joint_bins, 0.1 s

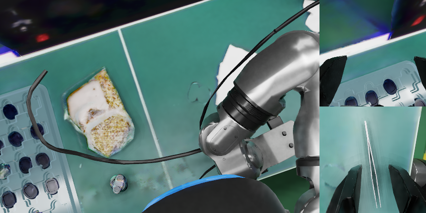R joints -102 -34 111 -39 -34 -70 68, 108 -151 23, 5 -42 -91, -99 -13 1, 32. L joints -39 60 13 4 -19 66 -46, 359 279 108, 73 -30 -61, -36 -93 3, 82. Camera 114 28 661, 20 -7 -98, -32 -95 0

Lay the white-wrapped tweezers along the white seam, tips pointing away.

130 128 128 129 126 128 128 102 128 128 128 128 128 128 128 255
